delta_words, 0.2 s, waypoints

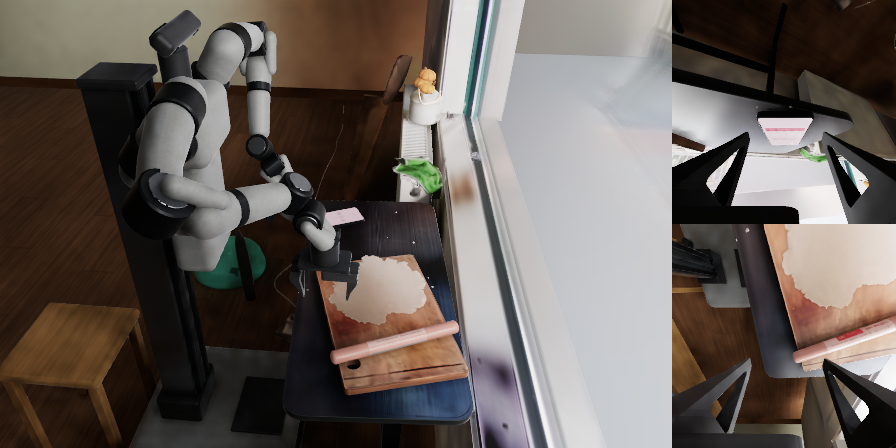R -22 768 868, 0 100 0, 99 0 -11, 89. L -69 875 1330, 49 86 17, -33 0 94, 89. Camera 914, 0 56 83, 100 0 0

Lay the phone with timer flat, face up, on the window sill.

R right 2 up 1 away 1 L right 2 down 9 away 2 tipaway 0
